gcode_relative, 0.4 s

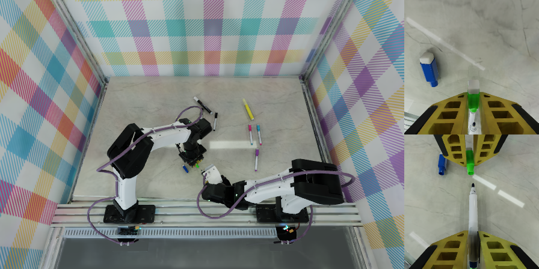R 125 -21 41, 59 38 -72, 56 -83 2, 8. L 212 42 35, -16 -10 -98, 62 -78 -2, 10. Camera -169 1 952, 50 1 -87, 0 -100 -1

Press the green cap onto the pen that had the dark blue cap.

T1 G91 G1 X0.0 Y0.0 Z0.0 A0.0 B0.0 C0.0 S0.0
T2 G91 G1 X-0.2 Y-0.1 Z-0.5 A0.0 B0.0 C0.0 S0.0
